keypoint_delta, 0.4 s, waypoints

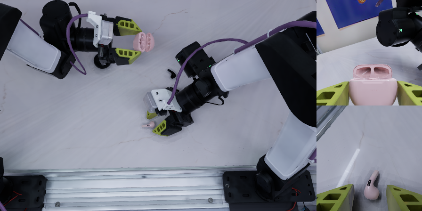R -11 692 257, -75 58 -32, -38 2 93, 36. L -50 589 429, 100 3 -4, -4 27 -96, 50. Camera 706, 0 91 41, 100 0 0

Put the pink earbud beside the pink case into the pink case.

R499498501497500508504500492 L500500500502489540498512460
